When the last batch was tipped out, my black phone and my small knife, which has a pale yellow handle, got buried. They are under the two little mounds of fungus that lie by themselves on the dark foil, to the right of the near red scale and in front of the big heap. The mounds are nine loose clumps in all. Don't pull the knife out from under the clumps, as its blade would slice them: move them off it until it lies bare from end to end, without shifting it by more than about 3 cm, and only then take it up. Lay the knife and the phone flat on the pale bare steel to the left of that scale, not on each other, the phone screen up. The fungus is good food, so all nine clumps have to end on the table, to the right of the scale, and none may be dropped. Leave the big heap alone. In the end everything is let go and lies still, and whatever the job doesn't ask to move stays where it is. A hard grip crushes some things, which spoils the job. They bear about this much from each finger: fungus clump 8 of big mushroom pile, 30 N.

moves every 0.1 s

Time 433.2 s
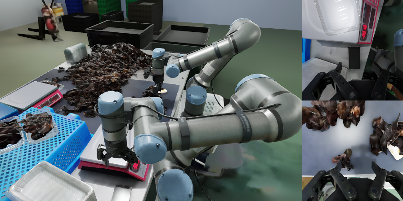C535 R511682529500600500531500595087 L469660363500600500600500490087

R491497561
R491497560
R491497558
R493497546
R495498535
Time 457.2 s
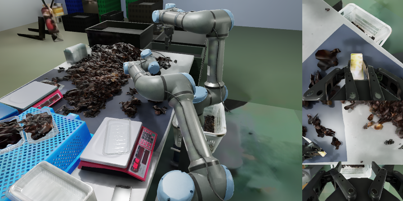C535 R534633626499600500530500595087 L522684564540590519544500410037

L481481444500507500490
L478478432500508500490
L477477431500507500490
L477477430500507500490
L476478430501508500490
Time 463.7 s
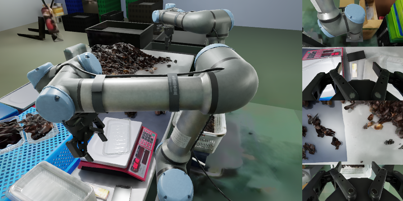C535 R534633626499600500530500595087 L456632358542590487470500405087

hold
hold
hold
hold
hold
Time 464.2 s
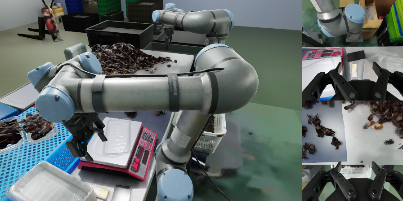C535 R534633626499600500530500595087 L456632358542590487470500405087

hold
hold
hold
hold
hold
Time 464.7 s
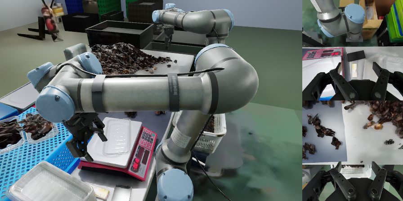C535 R534633626499600500530500595087 L456632358542590487470500405087

done
